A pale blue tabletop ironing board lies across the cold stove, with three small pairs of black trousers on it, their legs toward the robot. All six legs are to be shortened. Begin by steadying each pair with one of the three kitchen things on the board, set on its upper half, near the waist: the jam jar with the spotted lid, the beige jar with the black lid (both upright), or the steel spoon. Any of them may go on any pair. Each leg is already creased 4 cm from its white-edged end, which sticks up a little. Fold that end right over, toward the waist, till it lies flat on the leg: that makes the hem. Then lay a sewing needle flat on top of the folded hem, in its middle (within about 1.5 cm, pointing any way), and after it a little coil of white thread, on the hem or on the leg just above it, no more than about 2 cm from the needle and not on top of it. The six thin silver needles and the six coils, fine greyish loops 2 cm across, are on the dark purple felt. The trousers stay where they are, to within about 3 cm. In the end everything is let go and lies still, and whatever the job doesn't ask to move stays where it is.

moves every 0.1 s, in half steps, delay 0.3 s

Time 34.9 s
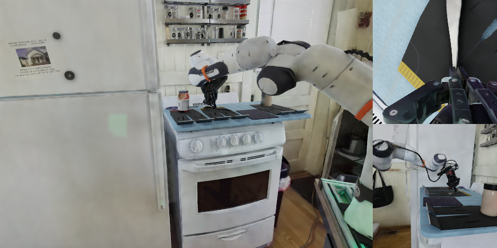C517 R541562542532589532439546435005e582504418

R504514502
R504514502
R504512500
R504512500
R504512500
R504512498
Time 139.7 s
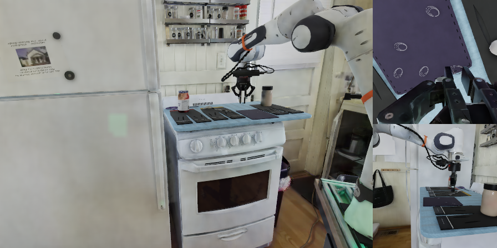C517 R580553529500600500403500524018e609476413

R498504500
R498504500
R500504500
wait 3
R488500495500498500490
R477500488500494500490
R444500466500488500490
R415498446500480500490
R383496420502474500490
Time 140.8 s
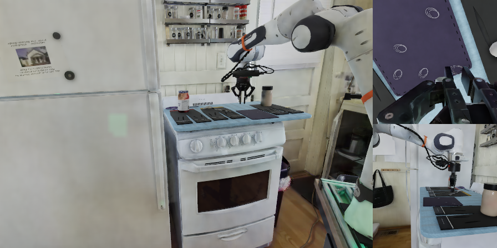C517 R579554528500600499403500524018e609476412

R360490402502468502490
R349488393502466502490
R349486389502466504490
R353486392502466504490
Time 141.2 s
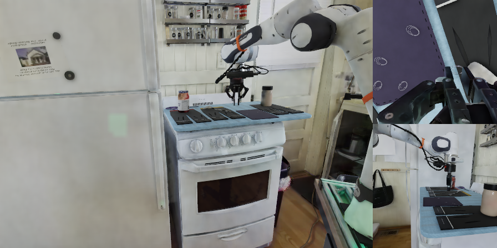C517 R564555520502600499401502513018e605475409

R357488396502466504490
R359490398502468504490
R360492402502468504490
R383512422502474502490
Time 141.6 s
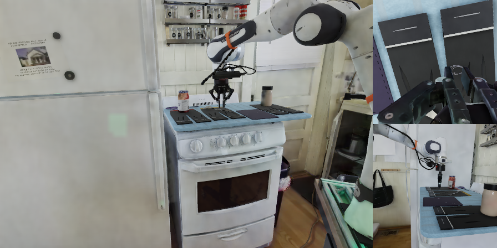C517 R540553503502600499400502495018e601473402

R406530441502478502490
R442544472502486502490
R470554496502492502490
R489550507
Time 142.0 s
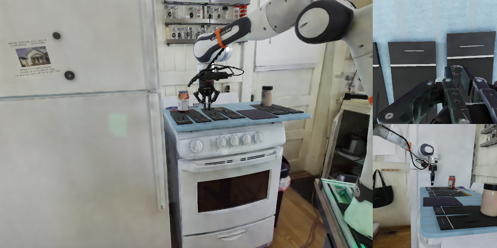C517 R520554488501600499402501480018e597473398

R495540510
R495522508
R494510506
R494502506
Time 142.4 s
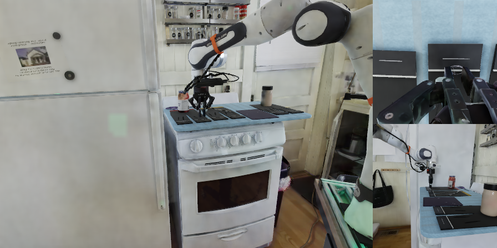C517 R517562486502600499402502478018e595475398

R494500506
R494500506
R494500506
R496500504
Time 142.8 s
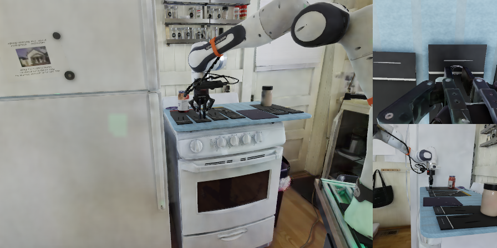C517 R517563487502600499402502479018e595475398

hold
hold
hold
hold
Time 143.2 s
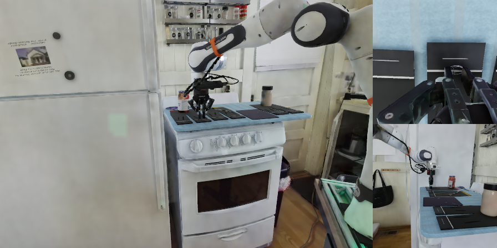C517 R517563487501600500403501478018e595475399

hold
hold
R498500498500500500514
R500500498500500500510
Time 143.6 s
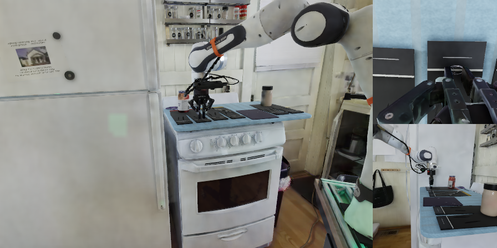C517 R517563488501600500403501477018e595475399

R500498498500500500510
hold
R500484500
R500468500
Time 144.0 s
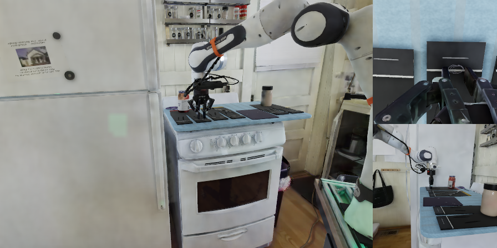C517 R517563487501600500403501477029e595475399

R508436501500504500500
R516406503500506500500
R553412514498520498500
R591426524498532498500
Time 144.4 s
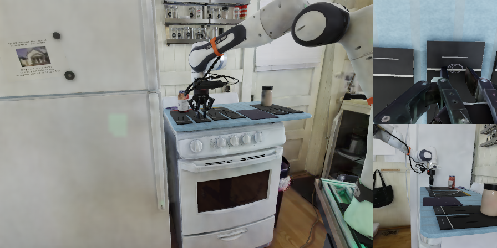C517 R516561488500600500403500477028e596474399

R638456538498548496500
R669478544498560496500
R689492543498566496500
R694496541498570496500
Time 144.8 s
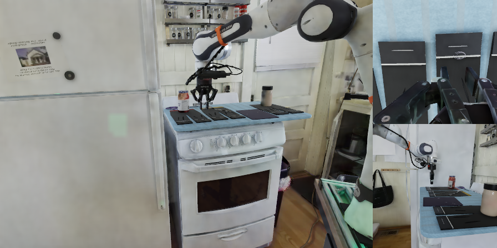C517 R522551490498600500401498485028e600471398

R690494539500570498506
R686494539500570498506
R670496534500566500505
R658500533500562500500
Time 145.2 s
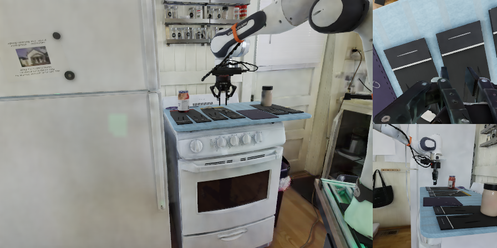C517 R553549501500600500402500520029e610466396

R617524522502548500500
R581546516502536498500
R540556505502522498500
R514554499500514498500
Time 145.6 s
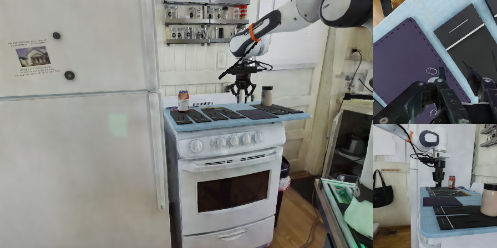C517 R578549507499600499412500547034e617464396

R502534498500510498500
R498518502500508498500
R496506504500506498500
R496500506502506498500
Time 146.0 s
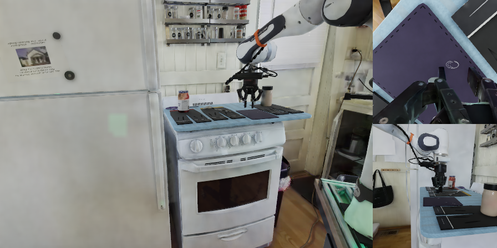C517 R583557507500600499415500553034e619463396

R496500506502506498500
R496500504502506498500
R498500504
hold
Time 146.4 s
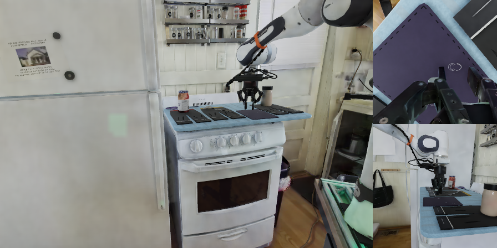C517 R583558507500600500416500554034e619463396

R504500504
R506500504
R504500504
R504498502
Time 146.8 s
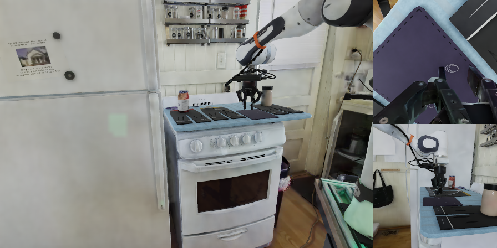C517 R582558507500600500417500556034e619463396

R502498502
hold
hold
R500506502
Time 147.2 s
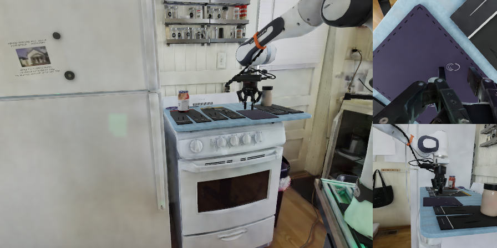C517 R583558507500600500417500556034e618463396

R500514502
R500524502
R500532500
R500536498
R500536496
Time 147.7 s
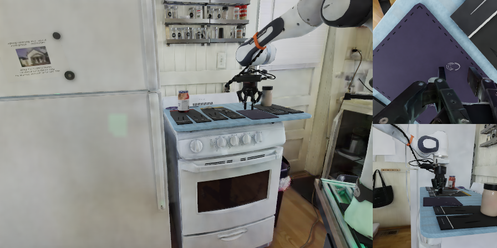C517 R583559508501600501417500556034e618464396

R498534494
R498530494
R497526492
R495524492498500506500
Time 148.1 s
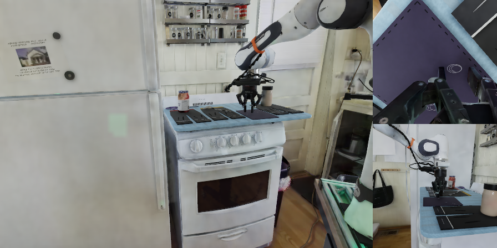C517 R583563508502600501417501556034e617464397

R495520492498500506500
R495520492498500506500
R495518492498500506466
R495516492498500506466
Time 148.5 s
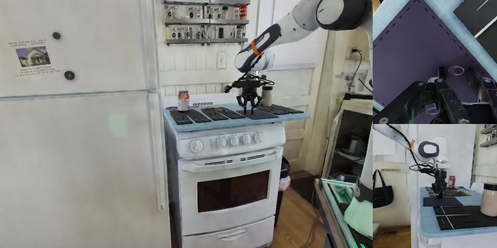C517 R583565509503600501417502556034e616465398

R497516490498500506469
R503516486496498504478
R505504486494498502482
R505492486494498502482
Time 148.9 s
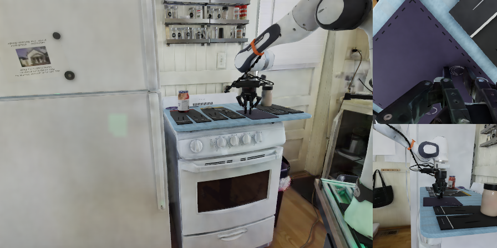C517 R582565509501600502417500556020e616465398

R505462486494498502482
R505434486494498502490
R503424486
R505422488
R507442486
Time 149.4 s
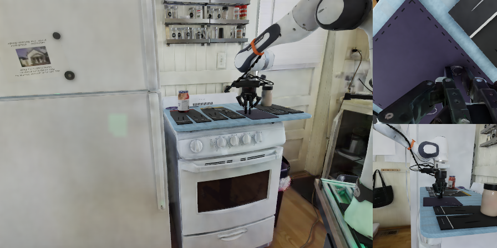C517 R582564509501600501417500556018e617464397

R509462487
R509476487
R509484489
R507484488
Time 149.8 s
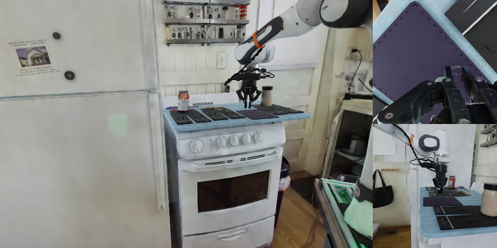C517 R582556509500600501417499556018e618464396

R507484490
R504486494
R502492496
hold
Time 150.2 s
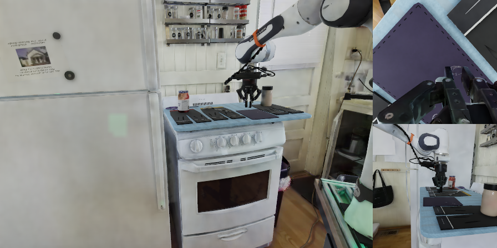C517 R582555508501600500417501556018e618463396

hold
R500504500
R498504500
R498504500
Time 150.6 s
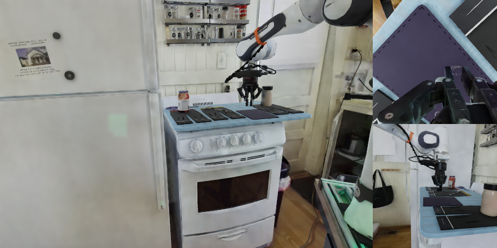C517 R583553508501600500417501556018e619463395

R498504500
R498504500
R498504500
R500504500
R500504500
hold
R488502497500494500490
R476500494502488500490
R441498484502470500490
R414496474502454502490
R374494461502432502490
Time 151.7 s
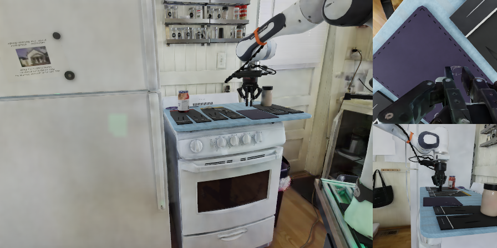C517 R582554507501600499416501555018e619463395

R347490455502418502490
R335488453502412500490
R333490456502410500490
R364514469502424498490
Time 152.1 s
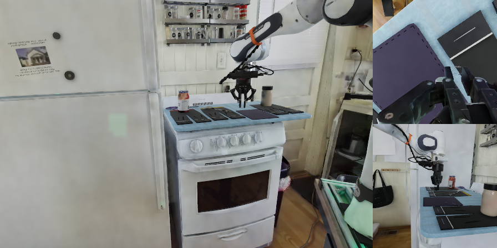C517 R570554502500600499406501535018e617463394

R395538481500438498490
R440552496500460498490
R467556510500476498490
R483546517502488500490
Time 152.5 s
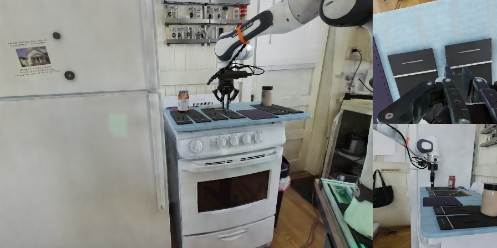C517 R544554492500600499400500491018e611465394

R487534517502492502490
R487520513502496504490
R489508511502496504490
R489502509502496506490
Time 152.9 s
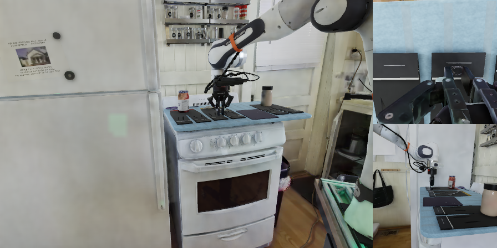C517 R541562492502600499402502482018e607467396

R489500509502496506490
R489500509502498506490
R489500507502498506490
R492500505
